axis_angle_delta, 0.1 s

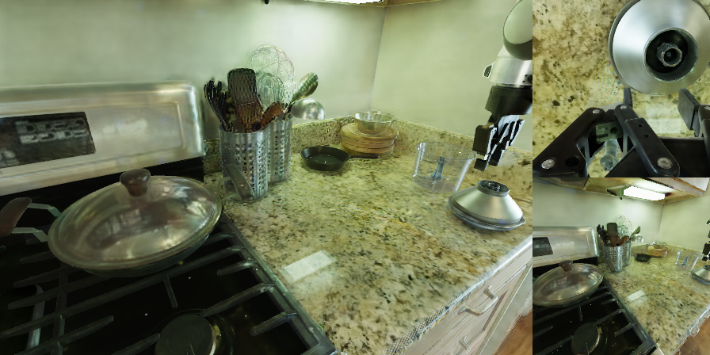R 452 -192 123, -2 -1 -100, 0 100 -1, 47. Camera 197 504 366, 79 -42 -45, -47 -88 0

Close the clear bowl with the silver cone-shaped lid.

position: -2.1 1.3 0.5; rotation: 0.66 -0.75 0.09 1.2; gripper: 4.6
